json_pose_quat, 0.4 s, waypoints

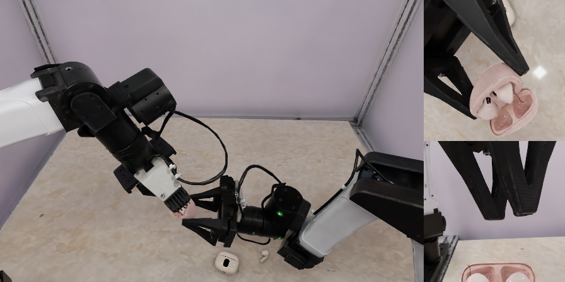R 173 46 189, 3 98 17, 100 -3 -1, 49. L 182 88 248, 6 -38 -92, -62 71 -33, 22. Camera -146 -6 657, 75 2 -66, 3 -100 0
{"right": {"position": [0.173, 0.046, 0.189], "rotation": [0.536, -0.466, -0.444, -0.546], "gripper": 0.049}, "left": {"position": [0.182, 0.088, 0.248], "rotation": [0.035, 0.328, -0.924, 0.193], "gripper": 0.022}}

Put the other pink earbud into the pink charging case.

{"right": {"gripper": 0.038}, "left": {"position": [0.183, 0.089, 0.251], "rotation": [0.029, 0.330, -0.923, 0.194], "gripper": 0.021}}
